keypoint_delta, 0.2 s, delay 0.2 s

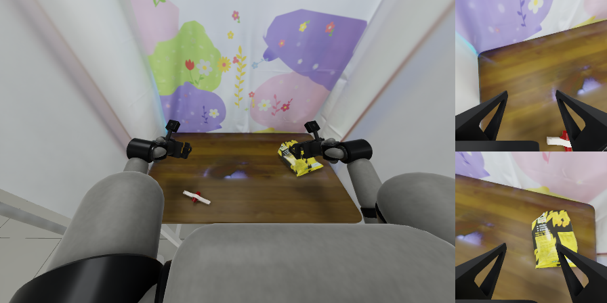R 332 461 466, -22 67 70, 95 0 30, 89. L -208 461 466, 23 67 70, 95 0 -31, 88. Base. Camera 638, 1 72 69, 100 -1 0

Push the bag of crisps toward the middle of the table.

R500500500500500500500500500 L500500500 B520503500
